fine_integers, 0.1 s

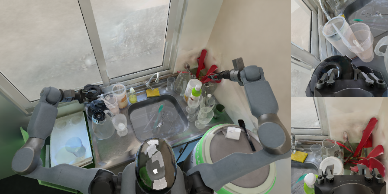R 640 -420 328, 63 28 -73, 41 -91 0, 59. L 570 378 186, 44 -56 -70, -88 -12 -46, 38. Camera -112 41 1168, 57 -2 -82, -1 -100 1
63983,-41957,32783,-27250,-5794,-10841,5947,56986,37793,18582,19633,-20371,11833,3759

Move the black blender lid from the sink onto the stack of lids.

63984,-41960,32782,-27267,-5796,-10826,5941,56815,37419,16476,19667,-20342,11860,50
